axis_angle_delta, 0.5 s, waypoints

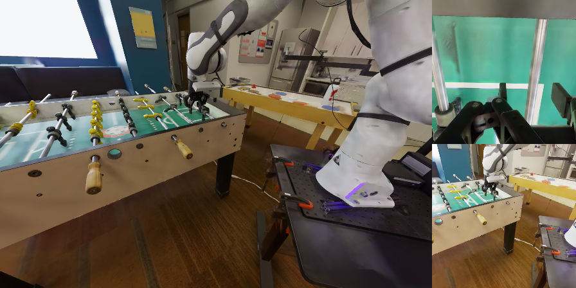R 642 -292 143, 10 -9 -99, 70 72 0, 55. Camera 415 423 415, 11 -83 -55, -98 -17 5

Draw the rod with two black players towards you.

position: 3.6 -0.9 -7.6; rotation: 0.25 0.57 -0.78 1.4; gripper: 5.1
